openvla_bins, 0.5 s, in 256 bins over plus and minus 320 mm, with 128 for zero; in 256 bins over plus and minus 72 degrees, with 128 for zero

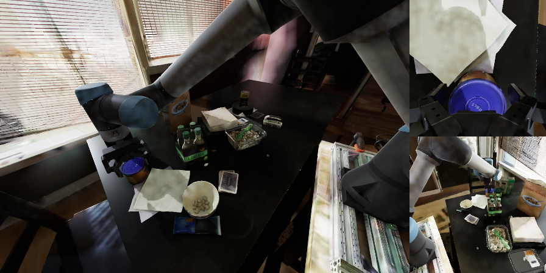R -264 121 504, 4 81 59, -79 39 -48, 85. Camera 463, -4 -80 -59

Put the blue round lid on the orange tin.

129 117 117 128 128 128 255
